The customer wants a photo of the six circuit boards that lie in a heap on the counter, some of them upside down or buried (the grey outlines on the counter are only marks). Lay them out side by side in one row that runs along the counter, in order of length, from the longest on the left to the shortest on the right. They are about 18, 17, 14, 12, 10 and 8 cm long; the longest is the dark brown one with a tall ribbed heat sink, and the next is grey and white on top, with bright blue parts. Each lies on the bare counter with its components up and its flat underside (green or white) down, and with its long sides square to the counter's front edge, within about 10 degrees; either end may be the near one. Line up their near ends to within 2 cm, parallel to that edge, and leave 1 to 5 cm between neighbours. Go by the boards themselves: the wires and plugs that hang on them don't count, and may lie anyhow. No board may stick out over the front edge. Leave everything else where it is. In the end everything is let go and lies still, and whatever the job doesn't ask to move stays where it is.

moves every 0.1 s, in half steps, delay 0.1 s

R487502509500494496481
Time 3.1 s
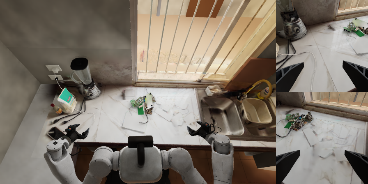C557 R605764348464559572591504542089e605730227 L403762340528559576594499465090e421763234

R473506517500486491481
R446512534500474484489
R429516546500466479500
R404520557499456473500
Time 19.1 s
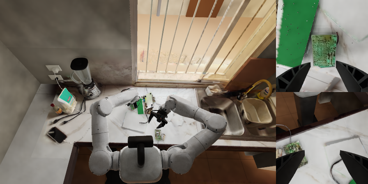C557 R532779351455581462415476547071e614699322 L488804414495596527412509454062e447697345

L499522503500500500460
L498508501500500500460e513494499
L498500501500500500468e512488498
L498500501500502500469
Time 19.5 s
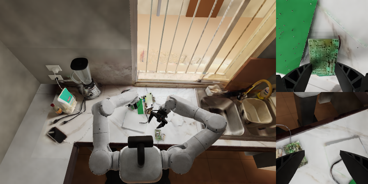C557 R532779351455581462415476547071e614699322 L488808414495596527412509454048e449700346

L500500500500500500469
L500500500500500500469
hold
hold
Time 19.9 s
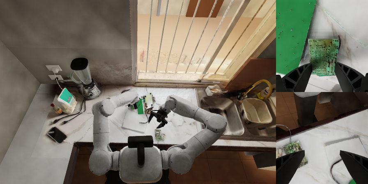C557 R532779351455581462415476547071e614699322 L488808414495596527412509454048e449698346

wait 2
L500486500
L500474500
L499448503
L499430503
R492498507507502508500 L503414501506502494490
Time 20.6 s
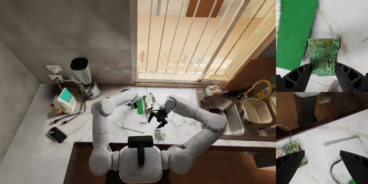C557 R532779351455581462415476547071e614700322 L488803413495596526412508454048e448695344

R486496512513506516500 L506408494508502489490
R478492521523510529500 L509422475519508469490
R472490527530512538500 L515440460529514452490
R466488530534512545500 L508454441526516444490
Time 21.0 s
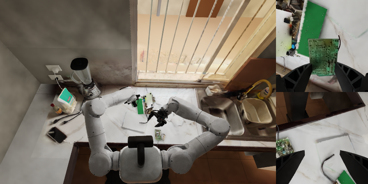C557 R528778356439576479425453547071e619705315 L492787408517591538413532463048e433686336

R463486532536512549500 L510456440527516442490
R465484528533506552500 L511460437523516442490
R466482526533500555500 L512462434518518442490
R471484525528496555500 L511462437515522439490
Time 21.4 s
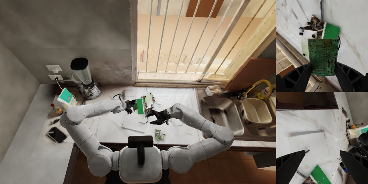C557 R520774363414551499452418531071e624713309 L496778396557567547431570484048e408690323

R473486522524490555500 L512468434509522438490e419576440
R476488518523482554500 L509472438504522441490
R475486516523476554500 L513472436501526440490
R476488515521474550500 L510476447501524447490
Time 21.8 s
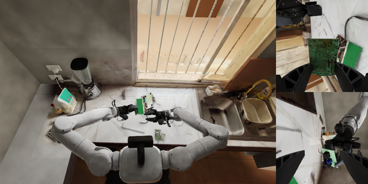C557 R516770367402518496482403513071e621719314 L500770384586536537462592497048e396700314

R478490514519474547500 L508486452499522457490
R482494512514482533500 L508490466501516468490
R485496510510488522500 L507496476499512478490
R491498505504494511500 L504500486499506489490e512498518
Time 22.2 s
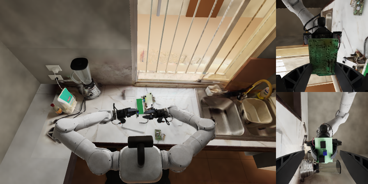C557 R512768369402490481510401500071e613728326 L502765375597509524491600501048e395708315

R495502503 Le509490513
hold
L501496502
hold
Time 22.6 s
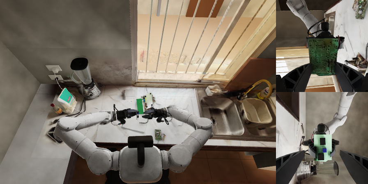C557 R511768369403487480513401499071e610729329 L502766374597506522493600501048e397708317

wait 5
R482494496502500499500
R461488492
R448484485
R448488485
R457492487
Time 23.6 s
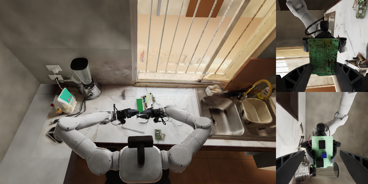C557 R504766368403488480513401499071e609729330 L502766374597506522493600501048e397708317

R465494490
R481496494503500501460
R492498498503500501460
R499500498500500500460
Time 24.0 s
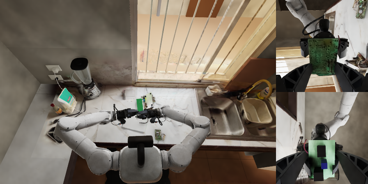C557 R498765367403488480513401498048e607729332 L502765374597506522494600501048e397708317

R499500498500498500470
R499500498500498500470
R499500498500500500470
hold
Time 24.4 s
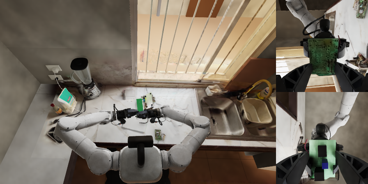C557 R498765367403488480513401498048e607729332 L502765374597506522494600501048e397708317

hold
hold
hold
L498500501500500500522
L498500501500500500522
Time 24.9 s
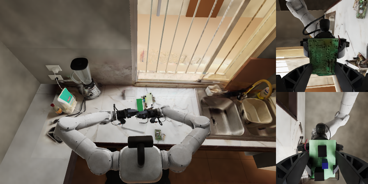C557 R498765367403488480513401498048e607729332 L502765374597506522493600501051e396708317

L475500496500500500518
L453498489e487486477
R523504505 L436500501499498507500e483476466
R546508509501500497490 L436500508500498516500
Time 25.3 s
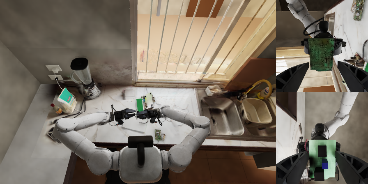C557 R498765367403487479514401498048e608729331 L497766372597507521492600500069e395706315

R559520504506500478490 L472512540501496538509
R558526493512500459490 L510524568499496556509
R556526481517500447490 L534522575498500563505
R554528473517498440490 L534526575499500564500
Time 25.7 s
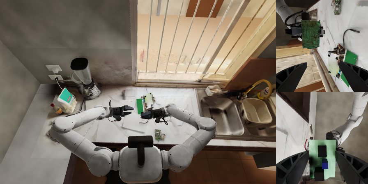C557 R509770366403509479493401492048e614723325 L492772381590538523462593496077e399697315

R556526469516500438490e539438442 L536528574500500566500
R561526469516500438490e533444443 L537530576500500566500
R567528461512502439490 L539532575500500566500e626460568
R572524460510504440490 L539536575502498565500e636480564
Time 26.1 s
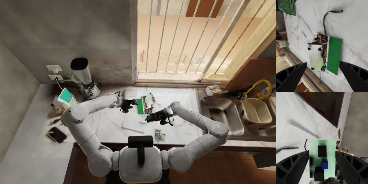C557 R521778360418554482449416481048e621713314 L497779396561576524424564493077e420683328

R576522456506506440490 L543540570500496562500
R580522454502508442490 L542546568501498564500
R585522451499510444490 L538548557501500552500
R591520450496512447490 L535552542501500538500
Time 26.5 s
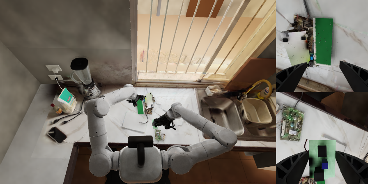C557 R540784351454588488414452483048e626709303 L504788413517595526403520490077e449684340

R596518450494516448490 L520554519500498521500
R596518450493518449490 L514554501498500505500
R588530452493516454490 L503534496
R579540457493516458490 L500514500
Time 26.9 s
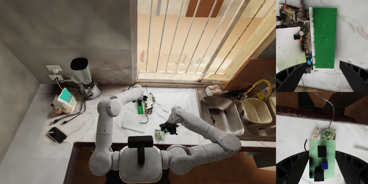C557 R558788342484598488402483495048e627709298 L506796415508596526401511489077e461690343

R549562469495510475490
R522582481498504488490
R508578486495502496490e488480536
R504562491e486482537
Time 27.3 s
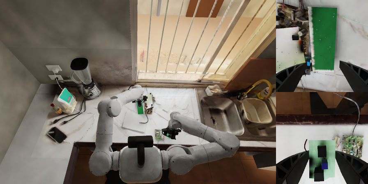C557 R567802338499599487400499501048e627710300 L506797415508596525401511489077e461691344

R506544494
R503534494
R502518499499500498514
R502506499499500498513
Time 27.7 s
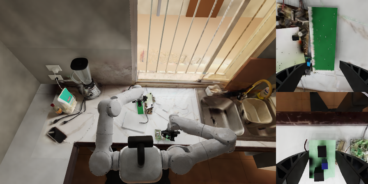C557 R567809337500599486400500501048e625708304 L506797415508596525401511489077e461691344

R501500502500500500511
R500500500
hold
hold
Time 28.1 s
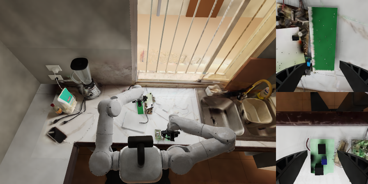C557 R567809337500599486400500501060e625708305 L506797415508596525401511489077e461692344

R501478502 L503514501491502500500
R501458502 L504528500482502501500
R498438501 L505542502487500501500
R498426501 L506550499
R497436504 L504546495
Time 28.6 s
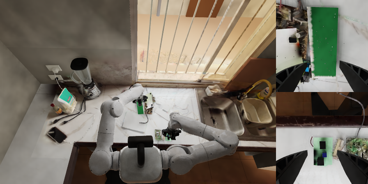C557 R568800337500599485400501501060e626708300 L507802416508598518401510490077e463699346

R496452505 L504538495
R496476502 L502520499500500500460
R499492503 L502508499500500500460
Re498484501 L499500503500498500467
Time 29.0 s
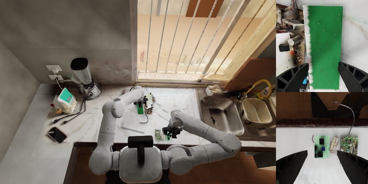C557 R568792338500599486400500501060e627708297 L508808415508598517401510490062e465703346

Re498482501 L500500500500498500470
L500500500500500500470e508494498
L500500500500500500470
hold
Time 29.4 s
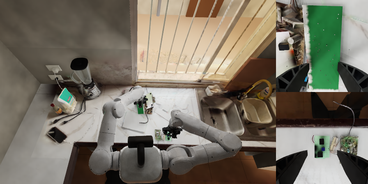C557 R568792337500599486400500501060e627706297 L508808415508598517401510489062e465703346

hold
hold
hold
hold
